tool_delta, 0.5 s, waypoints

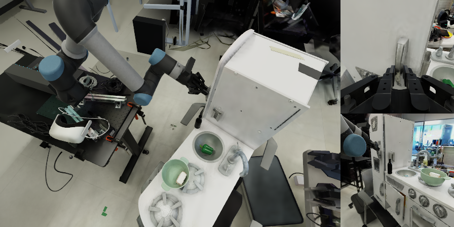R 172 633 512, 83 47 -30, -34 0 -94, 15. Camera 802, 0 86 52, 100 0 0

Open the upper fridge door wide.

R466425433467500517485
